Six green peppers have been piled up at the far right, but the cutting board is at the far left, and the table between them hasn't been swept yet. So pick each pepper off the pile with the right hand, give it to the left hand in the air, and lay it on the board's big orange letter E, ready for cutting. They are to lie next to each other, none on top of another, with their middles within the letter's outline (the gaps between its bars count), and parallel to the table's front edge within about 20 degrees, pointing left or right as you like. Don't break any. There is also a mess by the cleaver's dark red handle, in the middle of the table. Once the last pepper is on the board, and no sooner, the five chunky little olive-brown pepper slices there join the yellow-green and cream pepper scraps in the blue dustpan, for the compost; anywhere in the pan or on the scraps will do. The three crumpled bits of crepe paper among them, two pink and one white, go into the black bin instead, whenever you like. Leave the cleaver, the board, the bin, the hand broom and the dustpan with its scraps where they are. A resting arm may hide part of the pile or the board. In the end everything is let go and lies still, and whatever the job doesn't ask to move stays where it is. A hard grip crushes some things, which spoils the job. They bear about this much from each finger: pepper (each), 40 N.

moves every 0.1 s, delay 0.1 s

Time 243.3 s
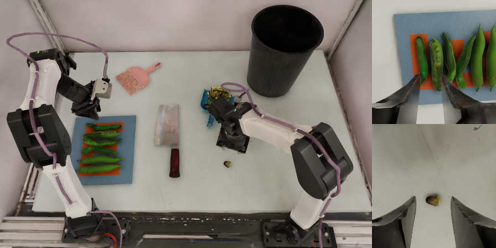C559 R532730359515594531594496467044 L422707379557582499500498400026

R493500481495501506500
R492500482496501506500
R492500482496500506500
R492500483496500505500
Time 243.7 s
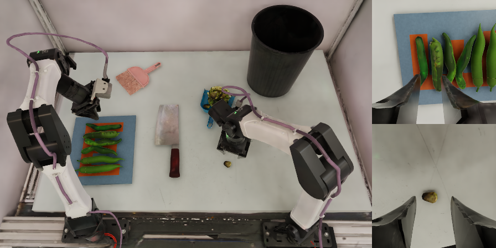C559 R532732356514595527594496467044 L422707379557582499500498400026

R492498486497500505500
R492496488498500505500
R492496489498500505500
R493495490498500505500
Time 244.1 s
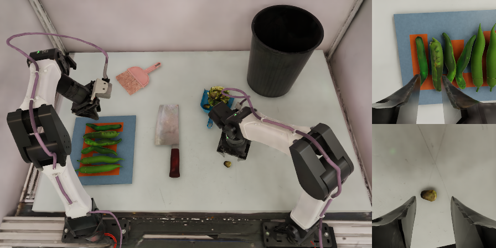C559 R532733355513596525594496467044 L422707379557582499500498400026

R492494490498500505500
R493494490498500504500
R494495491499500504500
R497497493
